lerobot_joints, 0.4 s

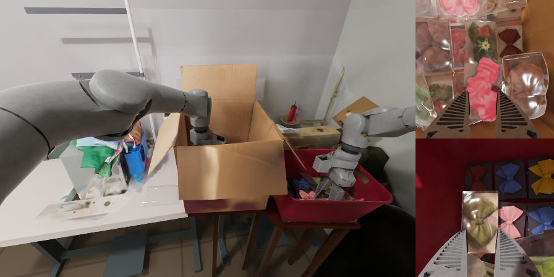R joints 55 -48 -154 -58 44 10 66, 482 -441 59, -17 12 -98, 98 -2 -18, 63. L joints -46 2 127 -48 -46 31 -64, 609 52 93, 0 -1 -100, -100 8 0, 59. Base. Camera 49 27 653, 84 0 -54, 0 -100 -1
{"right_j1.pos": 55.1, "right_j2.pos": -47.7, "right_j3.pos": -153.7, "right_j4.pos": -58.0, "right_j5.pos": 44.4, "right_j6.pos": 10.1, "right_j7.pos": 66.1, "right_grip.pos": 53, "left_j1.pos": -46.3, "left_j2.pos": 2.1, "left_j3.pos": 127.4, "left_j4.pos": -48.4, "left_j5.pos": -45.8, "left_j6.pos": 30.5, "left_j7.pos": -63.6, "left_grip.pos": 50, "forward.pos": 0.0, "left.pos": 0.0, "turn_left.pos": 0.0}

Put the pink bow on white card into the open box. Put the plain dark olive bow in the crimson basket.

{"right_j1.pos": 55.1, "right_j2.pos": -47.7, "right_j3.pos": -153.7, "right_j4.pos": -58.0, "right_j5.pos": 44.4, "right_j6.pos": 10.1, "right_j7.pos": 66.0, "right_grip.pos": 50, "left_j1.pos": -45.9, "left_j2.pos": 2.0, "left_j3.pos": 127.4, "left_j4.pos": -48.0, "left_j5.pos": -45.7, "left_j6.pos": 30.4, "left_j7.pos": -63.5, "left_grip.pos": 47, "forward.pos": 0.0, "left.pos": 0.0, "turn_left.pos": 0.0}
